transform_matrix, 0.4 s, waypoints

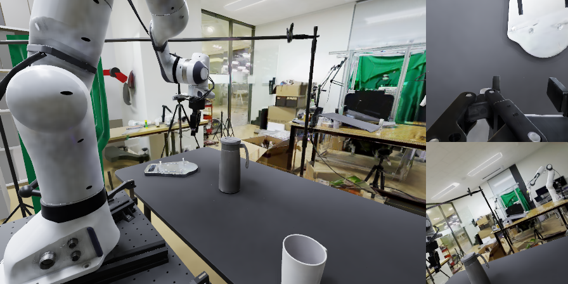R 512 285 237, -8 8 -99, 71 70 0, 55. Camera -21 -492 456, 62 74 -27, 77 -64 0
matrix: -0.696 0.714 -0.079 0.512 0.709 0.700 0.084 0.285 0.116 0.003 -0.993 0.237; gripper: 0.055

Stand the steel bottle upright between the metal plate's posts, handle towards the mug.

matrix: -0.732 0.657 -0.178 0.542 0.638 0.754 0.156 0.212 0.237 0.001 -0.972 0.305
